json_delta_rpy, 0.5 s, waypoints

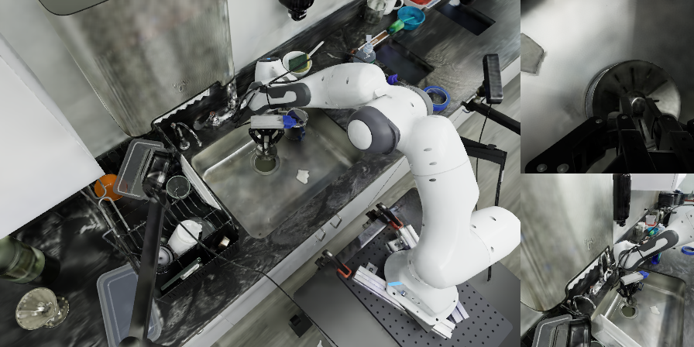R 641 29 94, -33 27 -91, 62 79 1, 15. Camera 139 476 1204, 35 -29 -89, -64 -77 0

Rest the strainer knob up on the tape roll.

{"arm": {"position": {"x": -115.0, "y": -50.5, "z": 137.5}, "rotation": {"roll": -0.5, "pitch": 0.2, "yaw": 19.9}, "grip": 0.00}}
